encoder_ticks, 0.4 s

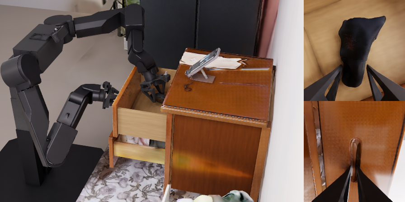R joints -26 18 54 -131 41 40 68, 492 -17 354, 97 22 -14, 14 3 99, 14. L joints 95 -26 -106 101 109 49 -43, 622 74 325, 38 -15 -91, -37 -93 0, 63. Torso joints 169. Base. Camera 1042 -1726 1509, -20 81 -55, 97 24 0
1750,2257,2658,555,2511,2498,2822,14,3130,1747,842,3194,3291,2609,1554,63,169,0,0,2048

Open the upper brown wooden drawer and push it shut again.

1750,2257,2658,555,2511,2498,2822,26,3185,1743,856,3214,3314,2624,1499,64,169,0,0,2048
